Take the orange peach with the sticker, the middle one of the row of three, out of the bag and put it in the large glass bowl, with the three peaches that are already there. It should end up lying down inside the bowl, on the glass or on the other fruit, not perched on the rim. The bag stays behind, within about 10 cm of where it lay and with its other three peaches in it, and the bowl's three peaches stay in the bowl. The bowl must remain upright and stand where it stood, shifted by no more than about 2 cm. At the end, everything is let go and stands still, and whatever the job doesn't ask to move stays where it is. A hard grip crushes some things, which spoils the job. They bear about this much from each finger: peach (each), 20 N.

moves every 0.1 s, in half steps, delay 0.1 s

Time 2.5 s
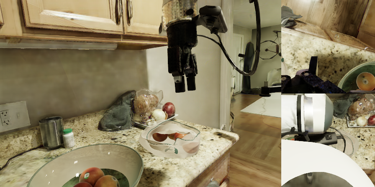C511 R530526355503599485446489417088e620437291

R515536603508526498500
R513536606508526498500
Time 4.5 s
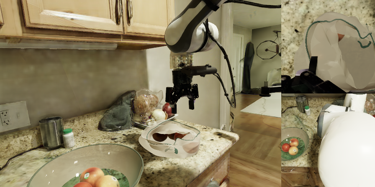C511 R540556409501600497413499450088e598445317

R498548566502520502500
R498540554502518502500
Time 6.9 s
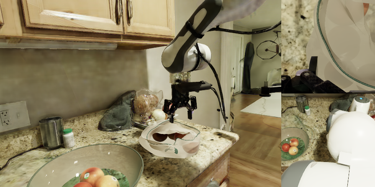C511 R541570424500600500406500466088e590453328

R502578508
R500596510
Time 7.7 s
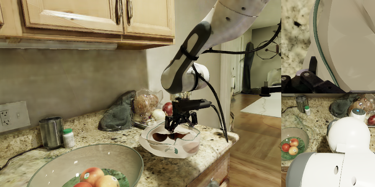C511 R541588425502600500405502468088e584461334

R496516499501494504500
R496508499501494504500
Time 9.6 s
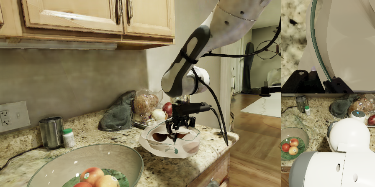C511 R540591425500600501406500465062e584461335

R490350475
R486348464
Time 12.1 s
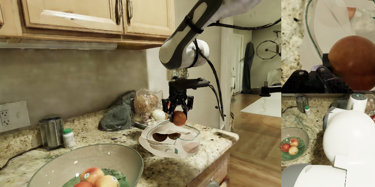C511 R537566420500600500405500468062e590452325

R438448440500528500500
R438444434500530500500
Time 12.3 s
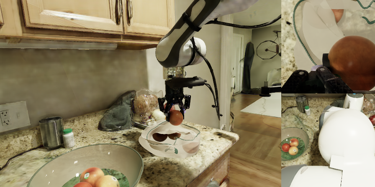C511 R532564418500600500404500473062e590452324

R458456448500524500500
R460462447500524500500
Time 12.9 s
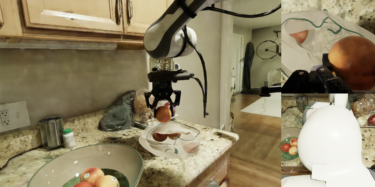C511 R519557406500600500400500493062e589449318

R452478439500526500500
R442478433500530500500
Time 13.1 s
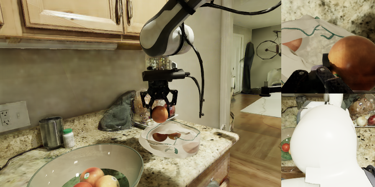C511 R515555403501600500400501498062e588449317

R455482444500522502500
R452486441500522502500
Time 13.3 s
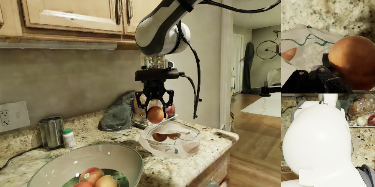C511 R510554398501600500400501505062e588449315

R450490439498526502500
R442492433498528500500
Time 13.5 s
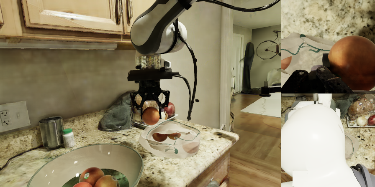C511 R506554394501600500401501511062e587449314

R453494445500522500500
R451500445500522500500
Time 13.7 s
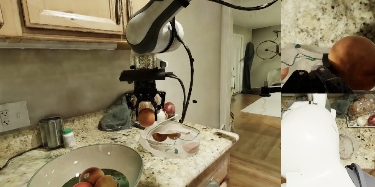C511 R502554390500600500401500517062e586449313

R447510446500526500500
R440516440500530500500
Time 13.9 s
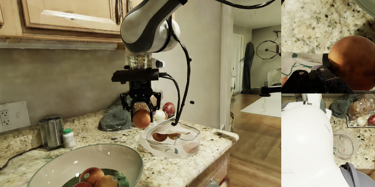C511 R498554386500600500403500523062e585449312

R449516454500522500500
R447526454500522500500
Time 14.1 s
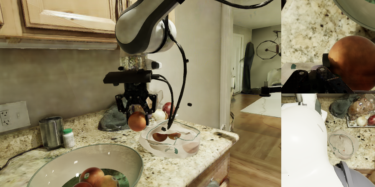C511 R494554381501600500404501529062e584449311

R445534455500526502500
R438542450500528502500
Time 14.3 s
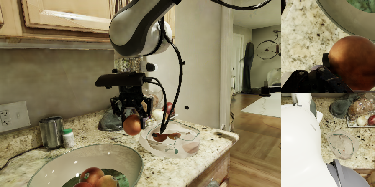C511 R491556377501600500406501534062e582450311

R446536461500522502500
R443548465501524504500
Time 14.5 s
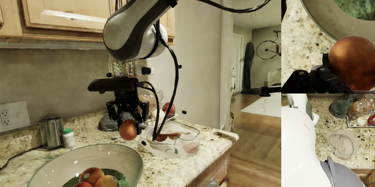C511 R489558375502600499408502539062e580451310

R444558469501526506500
R442568468501528506500
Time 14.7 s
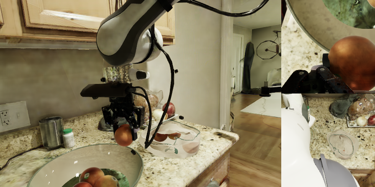C511 R485562371503600499411503546062e577453310

R451558472501522506500
R456558477499516506500
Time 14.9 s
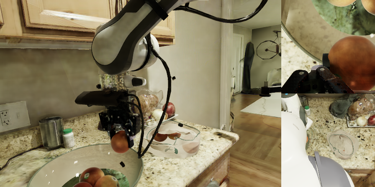C511 R482566368503600500414503551062e574455310

R464554483500510508500
R468550486500506508500
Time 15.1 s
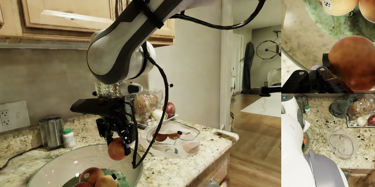C511 R480571367504600501416503554062e572456310

R470546486498504509500
R475534487498504509500
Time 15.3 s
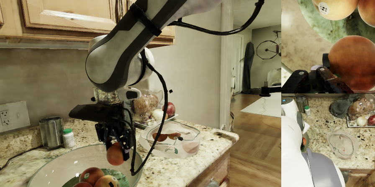C511 R479574366504600501416503554062e570458310

R477528489498504509500
R479524490498504509500
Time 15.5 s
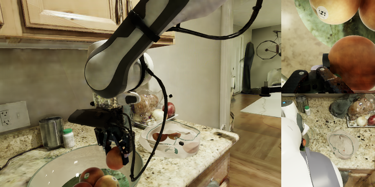C511 R478577366504600501416503554062e569459310

R479522490498504509500
R481524490497504507500
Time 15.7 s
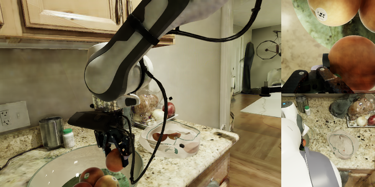C511 R478578366504600501416502555062e568460310

R481524490497502507500
R481522490496502509500
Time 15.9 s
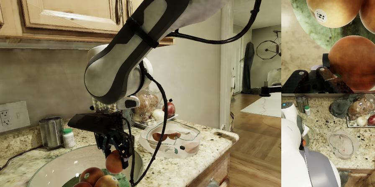C511 R478580366504600501416503555062e568460310

R480522492496502509500
R482516492498502509500
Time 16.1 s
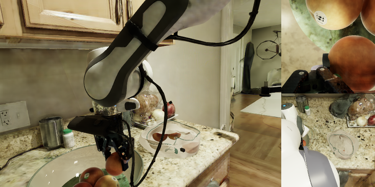C511 R478581365504600501416503555062e567461310

R484512493498502509500
R485508495498502509500
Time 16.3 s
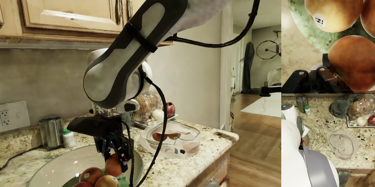C511 R477582365504600501416503555062e567461311

R487508495498502509500
R487508495498502509500
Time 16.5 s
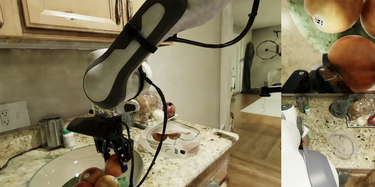C511 R477582365504600501416503555062e567461311

R487508495497502507500
R491506496497502507500
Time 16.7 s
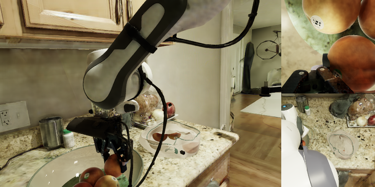C511 R476582365503600501417502555062e567461311

R495504497
hold
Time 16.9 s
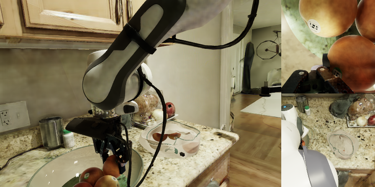C511 R476583365501600501417501556062e566461311

hold
R503502497
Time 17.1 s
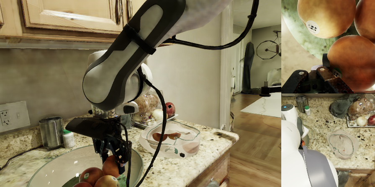C511 R475583365500600500417500556062e566462311

R503500497
R503500497
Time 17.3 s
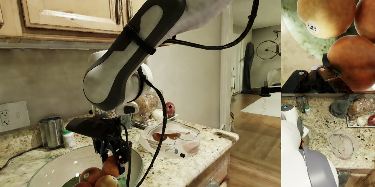C511 R475583365500600500417500556062e566462311

R503500497
R503498497
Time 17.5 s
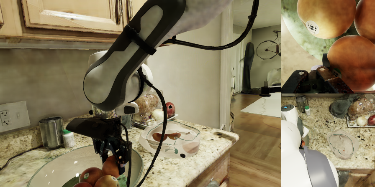C511 R475583365500600500417500556062e566462311

R503498497
R503498497
R504498499
R504498499500500498513
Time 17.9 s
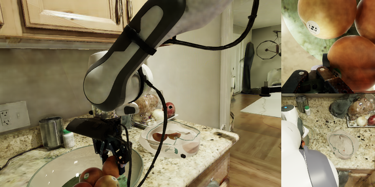C511 R475583365500600500417500556062e566462311

R504498499500500498513
R504496499500500498511
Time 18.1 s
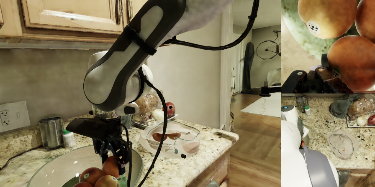C511 R475583365500600500417500556069e566462311

R502496500
R502496500
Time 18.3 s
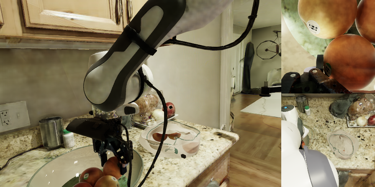C511 R475583364500600500417500556075e566462311

R502496500
R504498499
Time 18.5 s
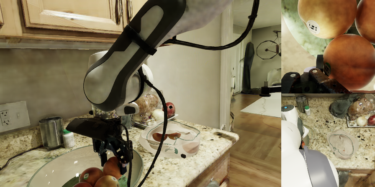C511 R475583364500600500417500556075e566461311

hold
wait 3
R502474500
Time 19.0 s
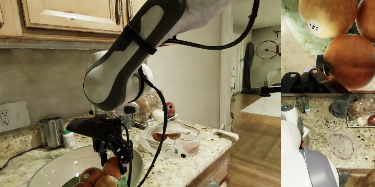C511 R476583364500600500417500556075e567461311

R500448500
R498404502500500500514
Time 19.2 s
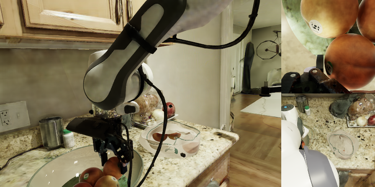C511 R476582364501600499417501556075e567461311

R499370504502500500514
R497358507502500500512
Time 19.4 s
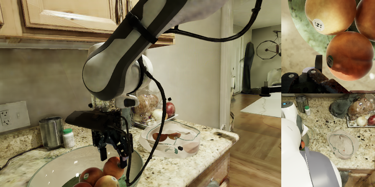C511 R476576363500600498417501556082e569458310

R500358510
R500406510
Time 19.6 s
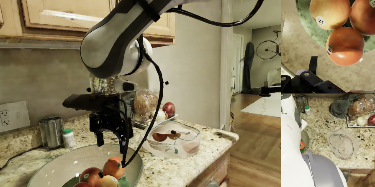C511 R476567363500600498417501555088e572456309

R499454513506502499500
R497492513505502497500
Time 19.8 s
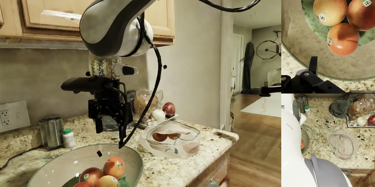C511 R476555363499600497416501555088e576453308

R497512513505502497500
R497514513505502497500
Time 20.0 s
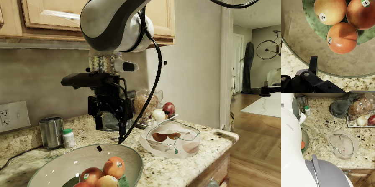C511 R476554363499600497416500555088e577452308

R495514515507502496500
R495512513505502497500
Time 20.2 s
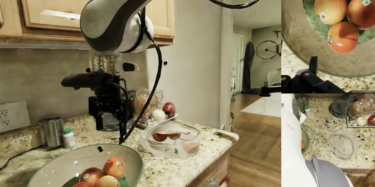C511 R477554363499600498416501555088e577452308

R492508508
R487502507
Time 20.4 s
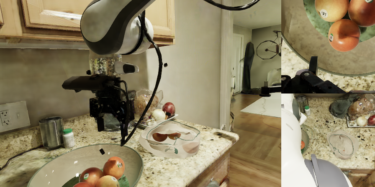C511 R477555364501600499416501555088e576453308

R487498505
R491496504
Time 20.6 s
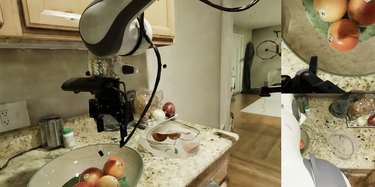C511 R476556364501600499417501555088e576453308

R495498503
hold
